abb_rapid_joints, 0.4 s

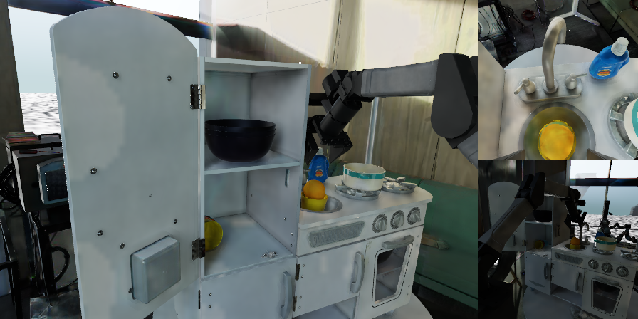R joints -19 136 133 -43 -1 -2, 563 -191 131, 66 -20 -72, -29 -96 1, 74. Camera 45 476 323, 78 -58 -23, -59 -81 3
MoveAbsJ [-19.0,136.3,133.2,-43.4,-1.2,-1.7], vmax, fine, tool0;
g_MoveTo 74.0;

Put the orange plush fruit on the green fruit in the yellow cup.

MoveAbsJ [-19.0,132.5,133.2,-50.1,-1.1,-1.9], vmax, fine, tool0;
